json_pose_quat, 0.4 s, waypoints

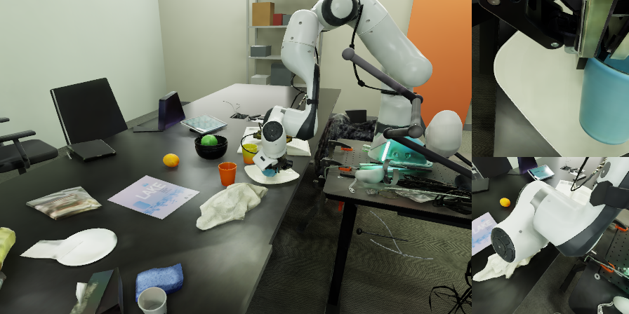R 415 91 52, 12 -68 -72, 99 17 1, 6. Camera 98 1264 614, 37 -85 -38, -92 -39 -1
{"arm": {"position": [0.415, 0.091, 0.052], "rotation": [0.286, 0.600, 0.709, -0.236], "gripper": 0.006}}

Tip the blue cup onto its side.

{"arm": {"position": [0.416, 0.087, 0.042], "rotation": [0.293, 0.600, 0.704, -0.241], "gripper": 0.000}}
